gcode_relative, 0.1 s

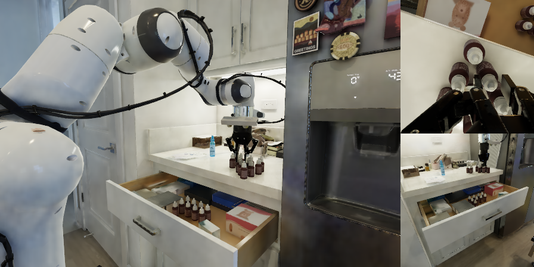R 673 -221 68, -3 0 -100, 8 100 0, 29. Camera -183 -369 278, 93 36 -12, 36 -93 0

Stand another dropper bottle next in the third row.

G91 G1 X0.0 Y0.0 Z0.0 A0.0 B0.0 C0.0 S28.8
